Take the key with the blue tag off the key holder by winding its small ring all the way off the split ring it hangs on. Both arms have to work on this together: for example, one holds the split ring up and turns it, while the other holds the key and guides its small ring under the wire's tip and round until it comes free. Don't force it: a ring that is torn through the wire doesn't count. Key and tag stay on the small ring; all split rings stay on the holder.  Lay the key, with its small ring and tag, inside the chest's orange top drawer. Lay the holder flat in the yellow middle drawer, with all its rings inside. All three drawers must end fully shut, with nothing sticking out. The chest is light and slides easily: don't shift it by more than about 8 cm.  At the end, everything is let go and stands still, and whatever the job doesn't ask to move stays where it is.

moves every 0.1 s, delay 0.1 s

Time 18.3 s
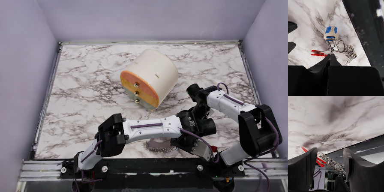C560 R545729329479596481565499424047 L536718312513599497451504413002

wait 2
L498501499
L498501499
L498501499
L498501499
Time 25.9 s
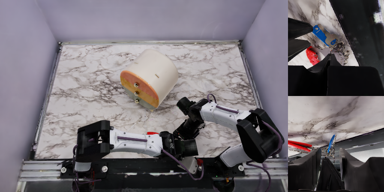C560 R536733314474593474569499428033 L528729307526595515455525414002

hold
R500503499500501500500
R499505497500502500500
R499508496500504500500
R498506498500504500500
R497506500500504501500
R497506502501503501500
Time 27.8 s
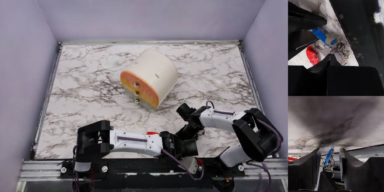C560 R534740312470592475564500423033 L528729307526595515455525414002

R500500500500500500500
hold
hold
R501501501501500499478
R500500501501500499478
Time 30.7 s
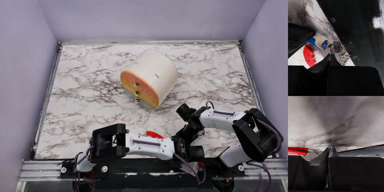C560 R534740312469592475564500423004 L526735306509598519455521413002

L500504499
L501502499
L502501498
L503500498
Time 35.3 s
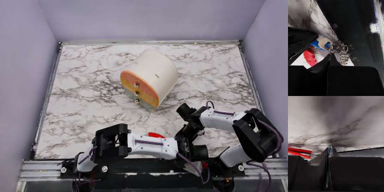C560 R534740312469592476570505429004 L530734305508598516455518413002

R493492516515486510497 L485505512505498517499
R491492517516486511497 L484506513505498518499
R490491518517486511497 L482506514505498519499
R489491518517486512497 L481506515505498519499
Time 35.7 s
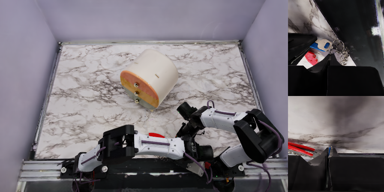C560 R535739313467592480578515439004 L531734305501599517454515413002

R489491518517486512497 L480506515505498519499
R489492516515488512497 L479506514505498518499
R490492514513490511497 L479506513505498518499
R491492512510493509497 L479506511504498516499
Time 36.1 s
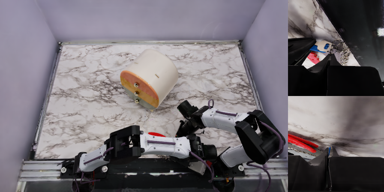C560 R534739316463592486583526450004 L532735307494598518454513412002

R492493509508495507497 L479505510504498514499
R492493507506497506497 L479505509504499513499
R493493507506498506497 L479505509504499512499
R493493507505498506497 L479505509504499512499
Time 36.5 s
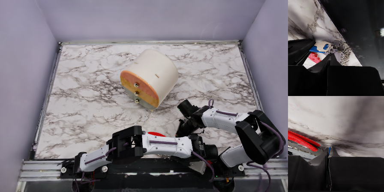C560 R534739317461591488584530454004 L532735308491598519453513412002

R494494505504499505497 L481505507503499511499
R496495501502499504497 L484504505501499509499
R498497498 L487502501500499507499
R499498496 L490502499499499505499
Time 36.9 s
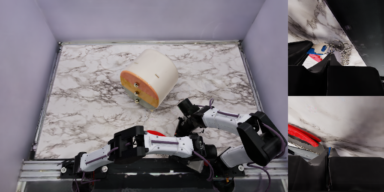C560 R532738320458590493583536458004 L529736310486596523453513413002

R500499495 L492502498499499504499
R501501495497500500497 L496500497
R501501495 L497500497
R501501496 L497500497
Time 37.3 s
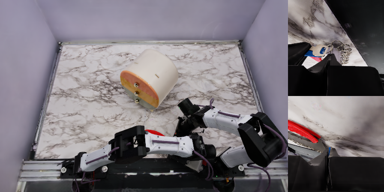C560 R531737319456590493583537458004 L527736311483596523453512412002

R502502496 L498500497
R502502497 L499500497
R502502497 L499500498
R503502498
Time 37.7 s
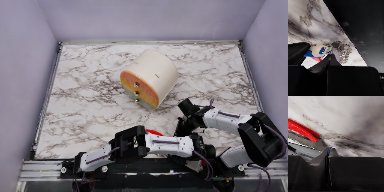C560 R531737319455589492583537458004 L527736311481596522454511412002

R502502499
R502502499
R502502500
R502502500
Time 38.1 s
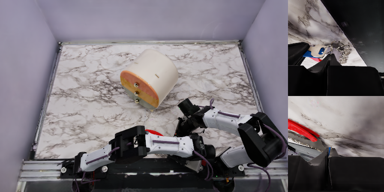C560 R531737319456589491583537457004 L526737310481596522454511412002

R502502500
R502502500
R501502500
R501502500
R502501501
R502500501
R502499502
R502498502
R501498503
R501497503
R500497503
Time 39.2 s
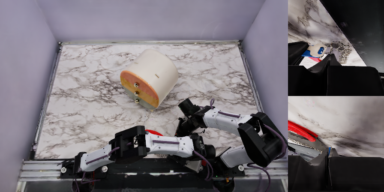C560 R532737318456590491583536456004 L527737310481596521454510412002

R500497504
R499497504
R499497504
R499497504
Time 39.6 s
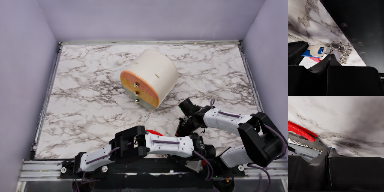C560 R532737318457590490583535456004 L527737310481596521454510412002

R498497504
R498497504
R498498504
R498498504
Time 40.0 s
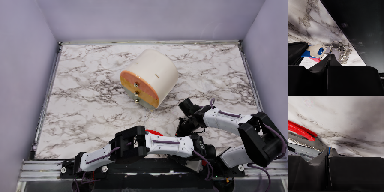C560 R533737318457590490583535456004 L527737310481596522454511412002

R498498503
R498498503
R498499502
R498499502
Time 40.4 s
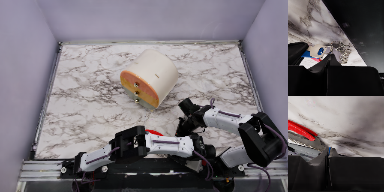C560 R532736319457590491583535457004 L527737311481596522454511412002

R498499502
R499499502
R499499502
R499499502
R498499502
R499499502
R499499502
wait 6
R499498501
R498497501
R498496502
R498496502
R499496502
R499497500
R499497500
R499497500 L501500498
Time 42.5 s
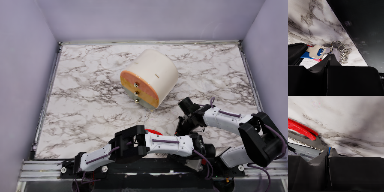C560 R532736320457590492583536458004 L527736311481596522454511412002

R500497500
R500498500 L501500498
R499498500
hold
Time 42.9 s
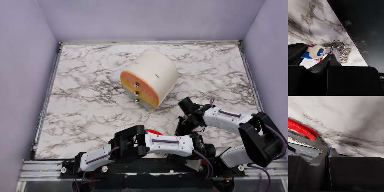C560 R532736320457590491583535457004 L527736311481596522454511412002

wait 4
R500501499 L500502499
R500503499 L500502499
R500505499 L500503499
R501508498 L500504499
R500508498 L500504499
R501510498 L500505499
R501511497 L500505499
R501511497 L500505499500500500517
R501511497 L501505499500500500517
R501511497 L501505499500500500515
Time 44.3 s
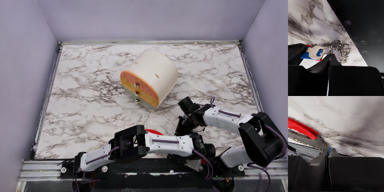C560 R532735320456590492583537458004 L526736311481596521454511412010

R504512492 L502503502
R505512489496500498497 L502503503
R506511489496500497497 L501503503
R506508490496500497497 L500502504
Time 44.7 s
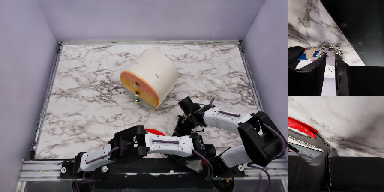C560 R531737321454589495582539458004 L527737310482596520454510412018

R506505493497500497497 L498502504500501497500
R504503495498500498497 L498501504498501494500
R504502496 L500500503495502487500
R504502495498499498497 L506495502492502480500
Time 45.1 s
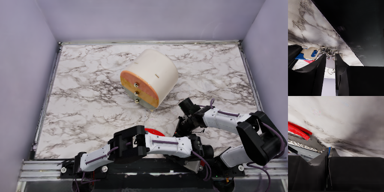C560 R532738321455589494581538456004 L526739310483596520454511412018

R504502496 L507495500489502477500
R503502496 L508496500487502476500
R503501497 L509495499486502476500
R503501498 L510495498486503476500
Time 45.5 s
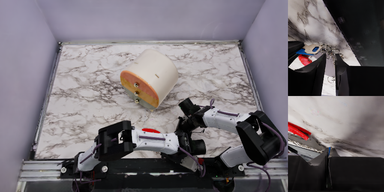C560 R532738320455589493581538456004 L526738310504599513454513412018

R503501498 L510495497487503478500
R502500499 L510494497488504479500
L510495497490503484500
L508495497491503487500
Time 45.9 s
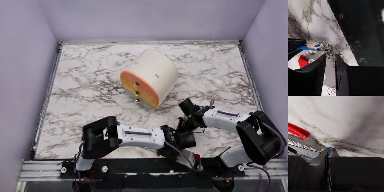C560 R532738320456589492582537456004 L526737309523597502455513412018

L507496498494502491500
R499500502 L506496499496502494500
R499500503 L505496499497501496500
R499500503 L505496499497501496500
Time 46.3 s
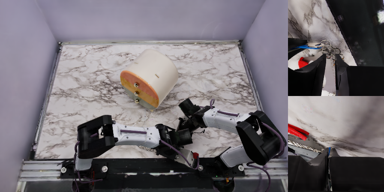C560 R533738319456590491583536456004 L527736309529596498455512412018

R498499503 L504496500497501497500
R498499503 L504496500498501497500
R498499502 L503496500499501497500
R498499502 L503496500
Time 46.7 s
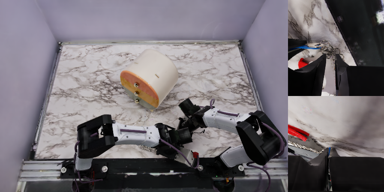C560 R533738319457590491583535456004 L527736309530595496454510412018

R498499501 L503496501
R498499501 L502496502
R498499501 L502496503
R498499501 L502496503
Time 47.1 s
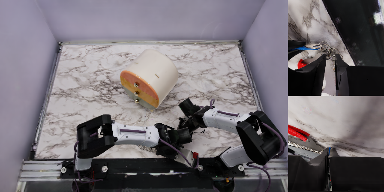C560 R533738319457590491583535456004 L527736308531595494454510412018

R499499501 L502497503
R499499501 L501498502
R499499501 L501499502
R499499501 L501499502
R499499501 L500499502
R499499501 L501499502
L500499502
hold
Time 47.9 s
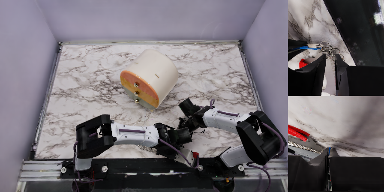C560 R533738319457590491583535456004 L527736308531595495454510412018

hold
hold
hold
hold
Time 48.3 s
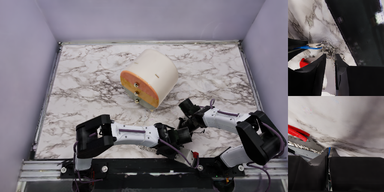C560 R533738319457590491583535456004 L527735309531595496454511412018

R500499502 L501499501
R500499503 L502500502
R501499505 L502500503
R501499506 L503500504
R501499508 L503500504
R501499509 L504500504
R501499508 L504501504
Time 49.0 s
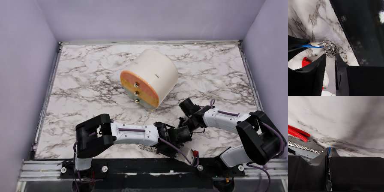C560 R533738320457590492582536456004 L528735310532595496455512412018

R501499506 L504501504
R501499504 L502503503
R500499503 L501504502
R500499502 L500506500498501503500
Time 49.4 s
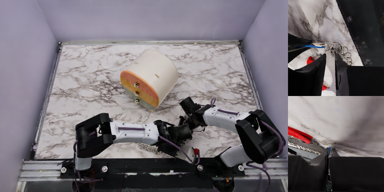C560 R533738321457590493582536456004 L529734312533594497455513412018

L500506499498501503500
L499506498498501503500
L497509497498501504500
L496510496498501504500
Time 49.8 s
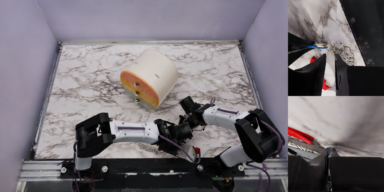C560 R533738322457590493582536457004 L530733312535594497455514412018

R500500498 L496509497498500503500
L497505497
L499501497
L500500498
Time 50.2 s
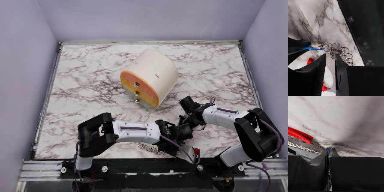C560 R533738322457590491583536457004 L529735312532595496454512412018

hold
hold
hold
hold
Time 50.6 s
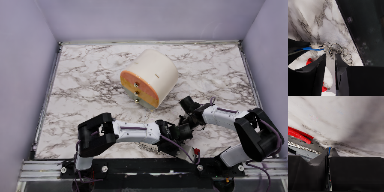C560 R533738322457590491583536457004 L529735312532595495454511412018

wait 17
L501501500500500500495
L503501500500500500495
L503501500500500500495
L503501500500500500495
L503501500500500500495
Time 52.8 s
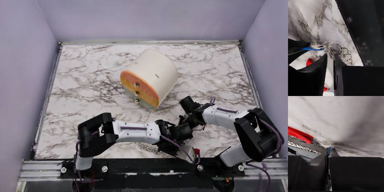C560 R533738322457590491583536457004 L529735312532595495454511412013

L503501500500500500495
L503500500500500500495
L503499501500500500495
L502498501
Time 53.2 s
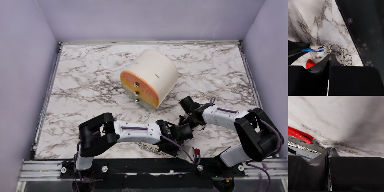C560 R533738322457590491583536457004 L529736312531595495454511412003

hold
hold
L499500500500500500508
hold
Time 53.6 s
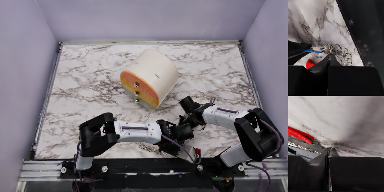C560 R533738322457590491583536457004 L530736312531595495454511412002

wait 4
R501500500 L500500499503500505500
L500500499505499510500
R502500500 L500500501508498516500
R502499501 L498503500511497521500
R503499501 L496503500513497523500
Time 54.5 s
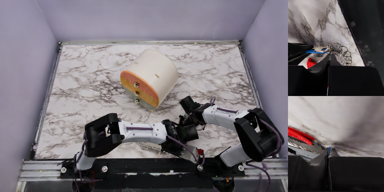C560 R533738322457590491583536457004 L531735312523597499454510412003

R502499501 L495503500513497524500
R501498501 L494501501513497522500
R500498502 L492501501512497521500
R499498502 L492500501510498516500
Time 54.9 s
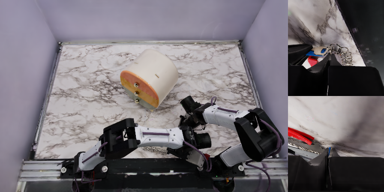C560 R535738322458590491583535457004 L532737312502599510454510412003

R499498502 L492500501508499513500
R499498501 L492499500505499508500
R499498501 L493499501504500505500
R499498501 L494499501503500504500
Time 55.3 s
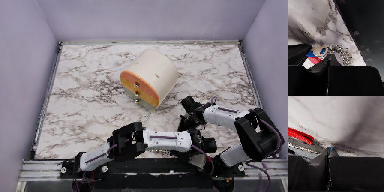C560 R535738322458590491583535457004 L532737312492599515454510412003

R499498501 L494499501503500504500
R499498501 L494499500502500504500
R499498501 L495500500502501503500
L496501501502501502500
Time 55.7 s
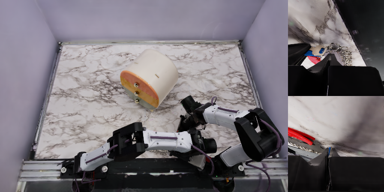C560 R535738322457590491583535457004 L532737312491598516455510412003

L497501501
L497501501
L497501501
L497501500
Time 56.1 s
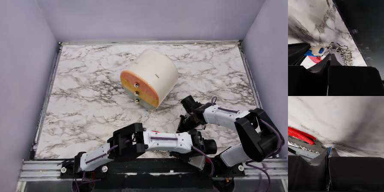C560 R534738322457590491583536457004 L532737312490598518454511412003

L497502500
L498502500
L498502499
hold
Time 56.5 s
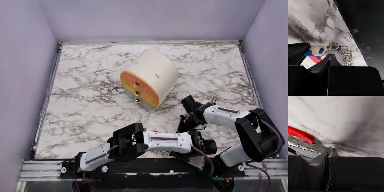C560 R534738322456590491583536457004 L531737312490598518454512412003

L499501499
hold
hold
hold
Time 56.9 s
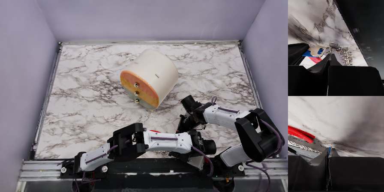C560 R534738323456590492583536457004 L531737312489598519454512412003

R501501499
R501501498
R501501499
R501501498
R501501499
R501501499
R501501499
R501501499
hold
R501501500
R502500501
R502500501
R502500501
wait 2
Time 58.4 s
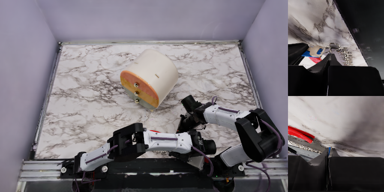C560 R535738322457590491583536456004 L531737312489598519454512412003

hold
hold
R499500502
R499500502
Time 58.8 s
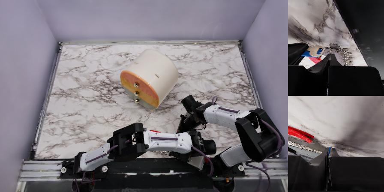C560 R535738322457590491583535456004 L531737312490598519454512412003

R499500502
R499500502
R499500502
R499500502
R499500502
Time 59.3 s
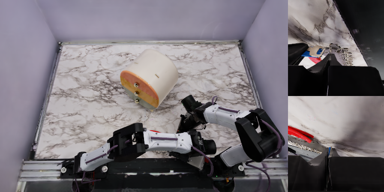C560 R535738322457590491583535457004 L531737312490598519454512412003

hold
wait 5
L500499500496500494500
L500498500493501488500
R500500502 L499496499490502482500
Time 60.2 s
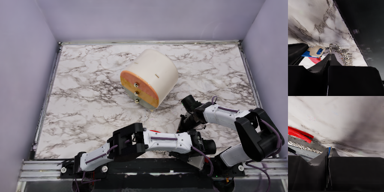C560 R535738322457590490583535457004 L531737312492598518454512412003

R500501502 L501494497488503479500
R501502501 L503495496487504478500
R502503500 L504497495487505478500
R503504499 L505498495488505478500
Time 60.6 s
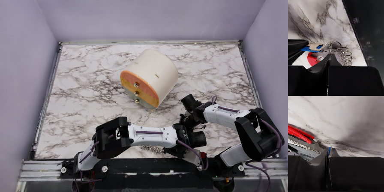C560 R534737323455589491582537457004 L529735313511599508456513411003

R503503499 L505497495488505478500
R503503499 L505496495488505477500
R503503499 L505495496487505477500
R503503499 L505495496487505477500
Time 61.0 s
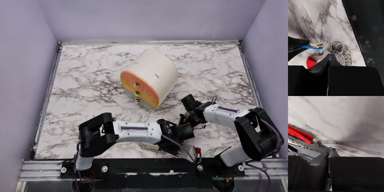C560 R534737323455589491582537457004 L529734313532595497456513411003

R503502498 L504494495487506477500
R503502498 L504494494488506477500
R503502498 L504493494488506476500
R503502498 L504493494488506476500
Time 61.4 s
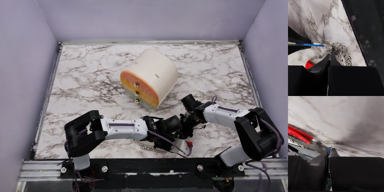C560 R534737323455589491582538457004 L528733314552584486457512411003

R503503498 L503494493488506476500
R503502498 L503494493489505480500
R503502498 L502494492491505484500
R503502498 L502494492493505490500
